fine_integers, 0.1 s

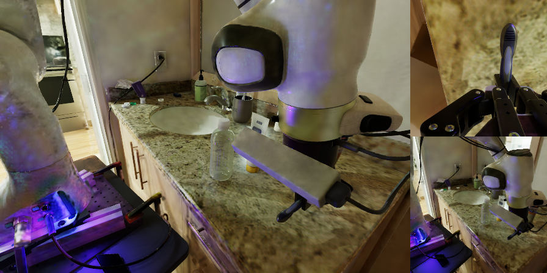R 312 -457 59, 23 -8 -97, 27 96 -1, 12. Camera -17 -506 327, 66 61 -45, 68 -73 2
31204,-45734,5855,3989,28694,-716,1220

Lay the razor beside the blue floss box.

31197,-45186,6731,4102,28669,-473,32
